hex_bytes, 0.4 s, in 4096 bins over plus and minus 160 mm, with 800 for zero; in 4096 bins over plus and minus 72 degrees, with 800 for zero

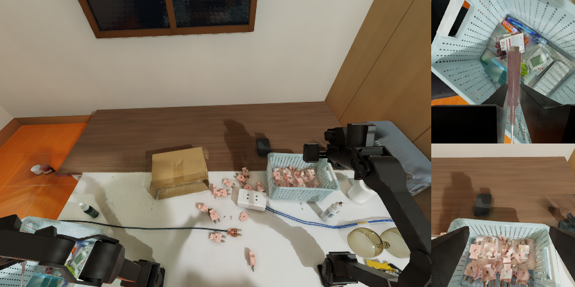R 365 530 432, -3 62 78, 100 2 2, 86. L -553 576 100, -30 96 3, 85 25 46, 9. Camera 817, -3 75 66, 100 3 0

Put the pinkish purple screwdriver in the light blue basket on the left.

8008008008008008000007D8873A2A7A67E37E3FFB
